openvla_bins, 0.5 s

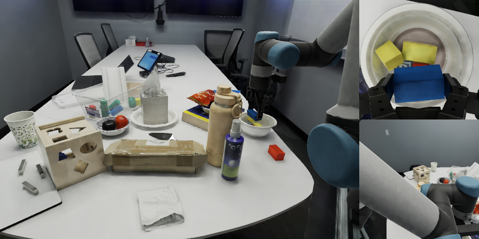R 306 -30 874, 1 89 45, 24 44 -87, 56. Camera 437, 2 -90 -43

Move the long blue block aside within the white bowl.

126 127 128 127 125 133 51
